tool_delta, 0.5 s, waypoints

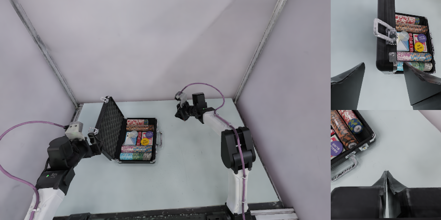R 70 745 614, -72 50 48, 57 1 83, 0. L -318 653 371, 8 42 90, 98 -21 1, 70. Camera 869, 0 75 66, 100 0 0

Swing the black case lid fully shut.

R502492503506503496500 L495501503499501500501
